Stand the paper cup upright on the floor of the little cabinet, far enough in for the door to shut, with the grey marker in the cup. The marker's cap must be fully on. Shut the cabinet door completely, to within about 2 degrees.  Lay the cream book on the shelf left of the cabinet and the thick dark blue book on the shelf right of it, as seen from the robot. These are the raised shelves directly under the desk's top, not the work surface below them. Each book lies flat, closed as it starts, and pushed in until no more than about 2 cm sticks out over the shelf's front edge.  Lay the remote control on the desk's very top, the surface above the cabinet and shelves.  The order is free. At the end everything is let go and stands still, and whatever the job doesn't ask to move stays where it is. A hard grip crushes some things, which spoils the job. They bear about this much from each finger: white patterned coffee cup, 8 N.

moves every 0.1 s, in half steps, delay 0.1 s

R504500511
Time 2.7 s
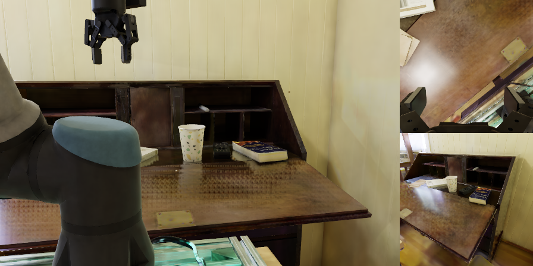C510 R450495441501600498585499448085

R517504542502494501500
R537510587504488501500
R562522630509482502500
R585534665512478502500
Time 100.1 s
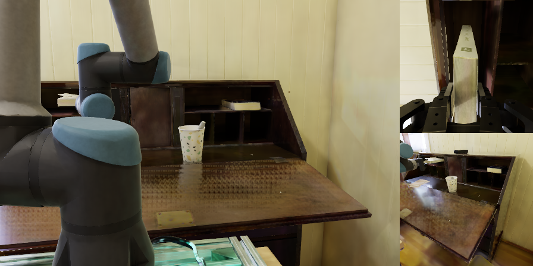C510 R407521509459501591500600499023

R421514557502510501490
R445508536502506501490
R473502517
R494498508
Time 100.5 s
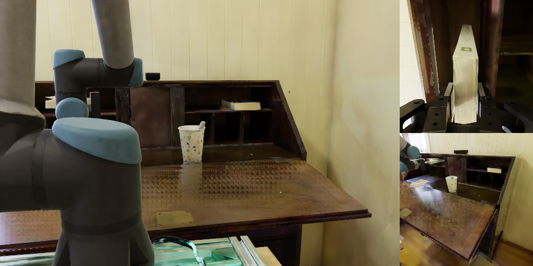C510 R394524518464500593500600500023

R499498504
R499498504
R499498504
R499496504
R500498503
hold
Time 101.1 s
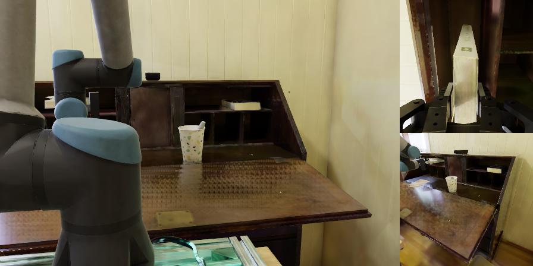C510 R394523519464500593500600500023

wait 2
R498504512
R495510522
R493514531
R494516529
R495512522
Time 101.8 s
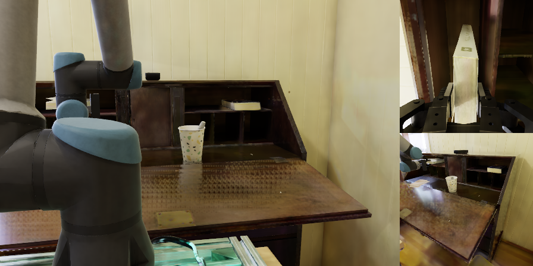C510 R393525523464500593499600500023

R495514519
R495518519
R495524522
R495524522
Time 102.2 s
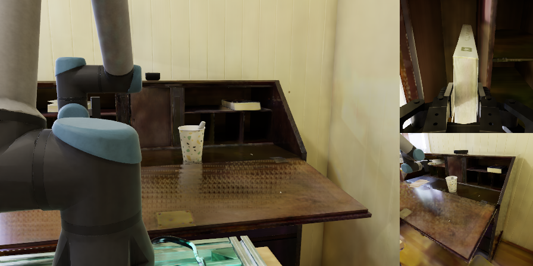C510 R393528526464500593499600500023

R497516516
R498508509
hold
R499498502500500500518
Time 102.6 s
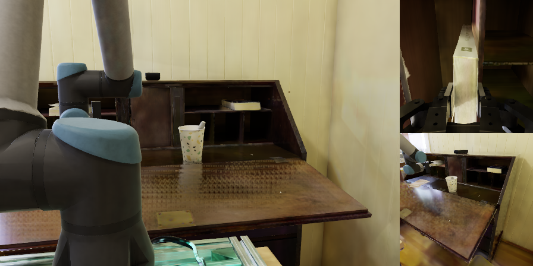C510 R392531529464500593499600500023

R499498502500500500518
R500498500500500500518
R498500499500500500512
hold
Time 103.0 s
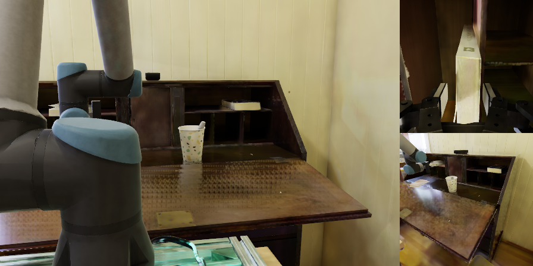C510 R392531529464500593499600500040

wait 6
R500502487498506499500
R499502476498510499500
R497502466500514500500
R497502469500512500500
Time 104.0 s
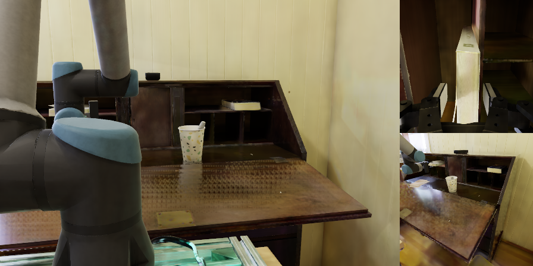C510 R392531527468500595500600500041

R495502468500514500500
R497500466500514500500
R496502463500514500500
R498502468500512500500
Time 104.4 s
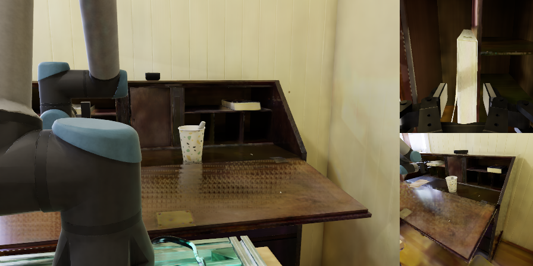C510 R391531521476500597500600500041

R498502480500508500500
R498500490
R500500497500500500463
R500502497500500500463
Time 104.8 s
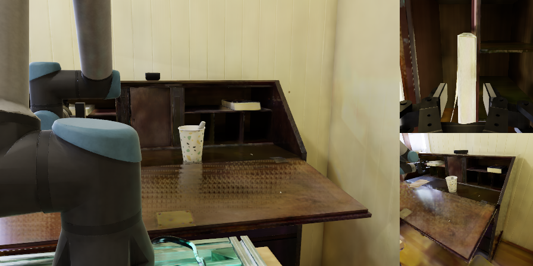C510 R391531518480500598499600500041

R500500497500500500464
R500500497500500500478
R500502497498500499492
hold
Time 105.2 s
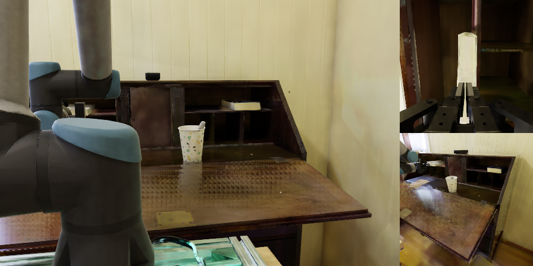C510 R391531518480500598499600500004

hold
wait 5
R498500512
R497500523
R493500533
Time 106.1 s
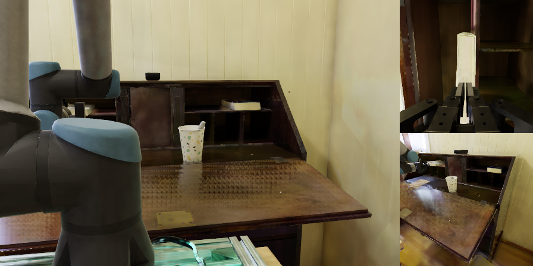C510 R391531519480501598500600499004

R494500536
R492500535
R494500536
R494500536
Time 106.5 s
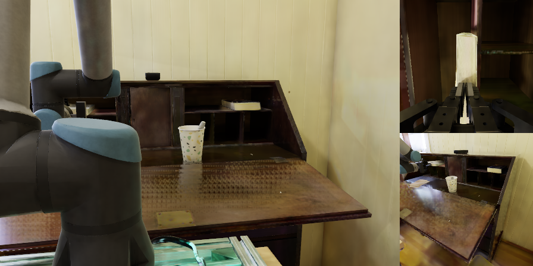C510 R389531524480501598500600499004

R493502538
R493502538
R494502536
R495500525
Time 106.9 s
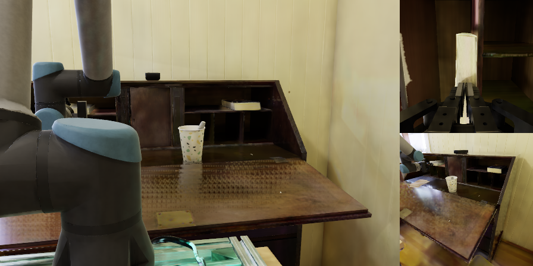C510 R388531530480501598500600499004

R497500513
R508474465500500500540
R517446426500500500540
R522424394503500500540
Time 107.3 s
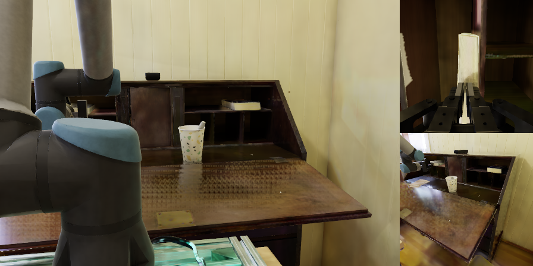C510 R389529528480501598500600499011

R522422394503500500540
R513450430500500500540
R506476471500500500540
R499502502500500500534
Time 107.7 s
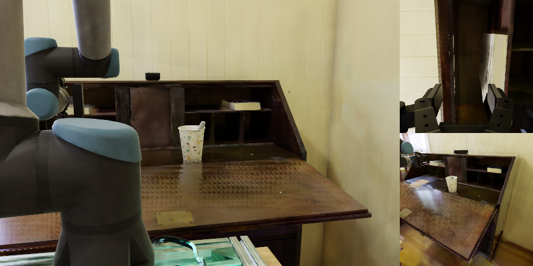C510 R392517512480500598500600500056

R499502502500500500523
R500504500500500500512
hold
hold
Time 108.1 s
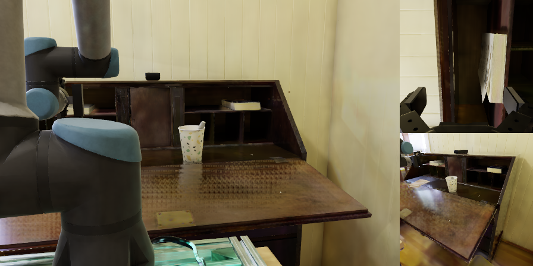C510 R392517512480500598500600500085

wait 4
R503500503
R508500506501500493500
R517502511501502486500
R526502519505504475500
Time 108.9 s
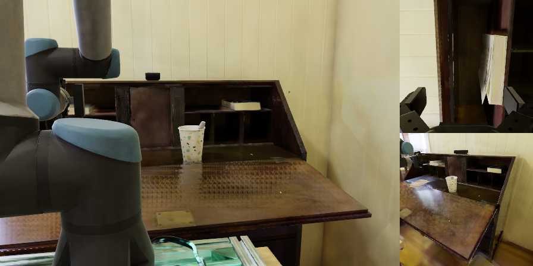C510 R393518513480500598502600500085

R535500526507504469500
R543500533507504462500
R552500534507506457500
R558500537509508451500
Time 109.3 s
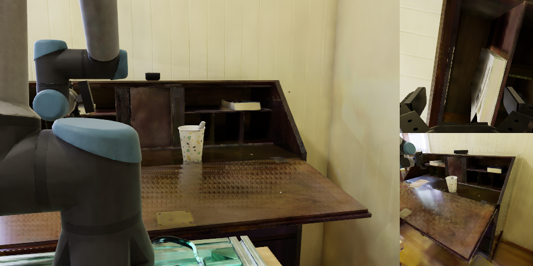C510 R399519517483501599522597503085

R564500539510508446500
R570500541510506444500
R574502542508508442500
R577502542508508439500
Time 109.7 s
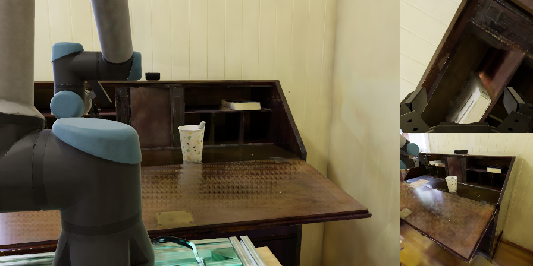C510 R411520523487500599553584506085

R577502539506508438500
R579500536506508438500
R580500534506508438500
R580500532505508440500
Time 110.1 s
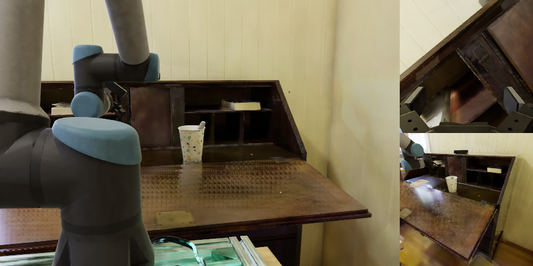C510 R425521529493501600581558506085

R577500529504506444500
R571500527503506448500
R566500523503506451500
R559500520503506456500
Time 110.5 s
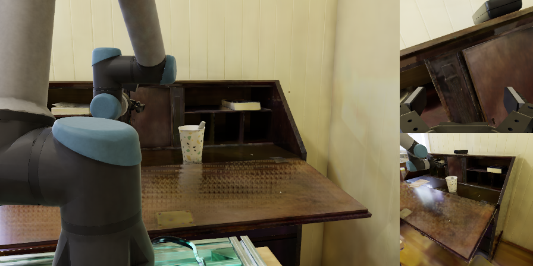C510 R438522534497501600596527503085

R551500516502506463500
R543498514501504470500
R532496511500502477500
R521496509501502486500
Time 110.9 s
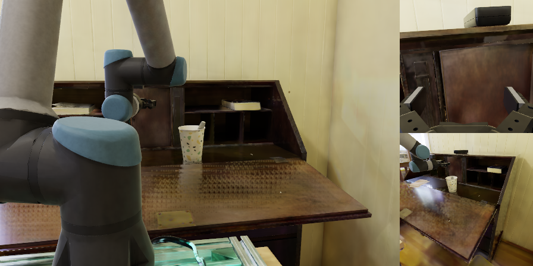C510 R447523536500501600600505500085

R509496505501500493500
R503496505
R500494503
R500494503
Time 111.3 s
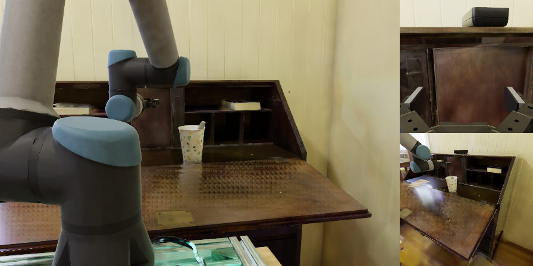C510 R449523536500501600600500500085

R500494503
R500494503
R500494503
R500496500
hold
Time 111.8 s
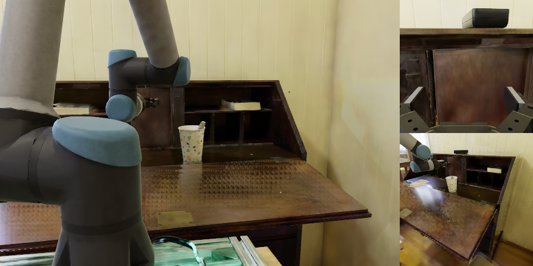C510 R449522537500501600600500500085

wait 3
R498498512
R497498523
R495500535
R495502535
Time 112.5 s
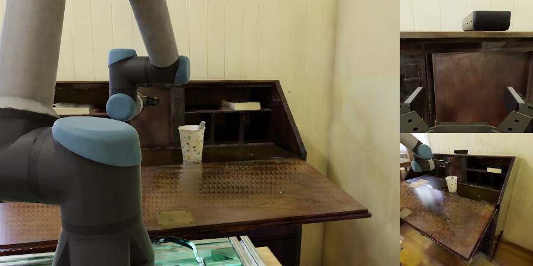C510 R449522538500500600600500500085

R495504535
R496504527
R496504517
R498504506
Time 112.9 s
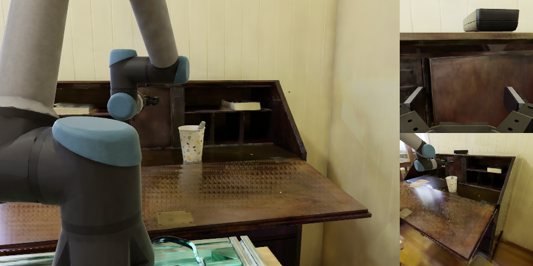C510 R448521544500500600600500500085

R503504503
R510506503
R515506504
R516506505
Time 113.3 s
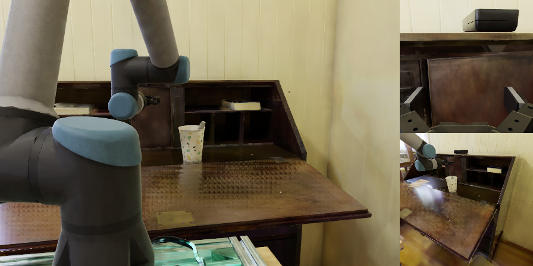C510 R449521545500500600600500500085

R510504503
R506504502
R510504490
R515504479
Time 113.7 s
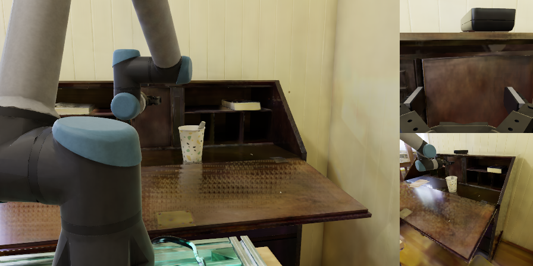C510 R450521545500500600600500500085

R518504471
R521504471
R521504471
R522504469
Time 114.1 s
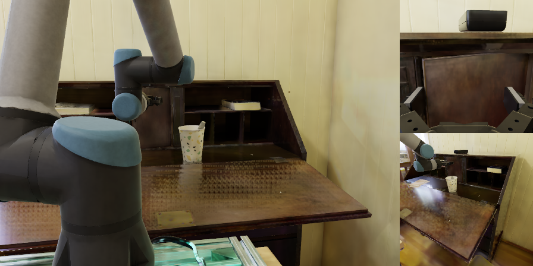C510 R451521541499500600600500501085

R525504469
R527504470
R527504470
R519504480
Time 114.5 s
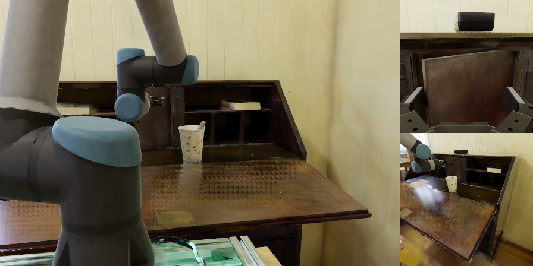C510 R455521536500500600600500500085

R521504484
R524504486
R527506483
R525506482
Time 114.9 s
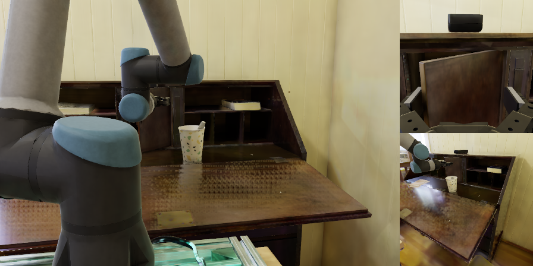C510 R459521533500500600600500500085

R525506479
R529504477
R527504476
R527504476
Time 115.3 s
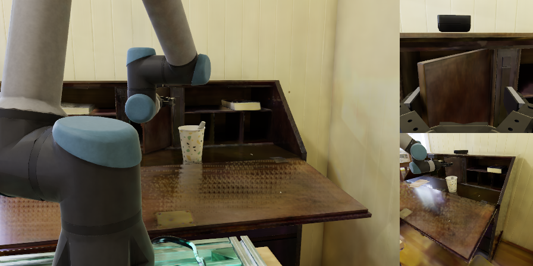C510 R463521530500500600600500500085

R526506477
R518506484
R520506485
R523506485
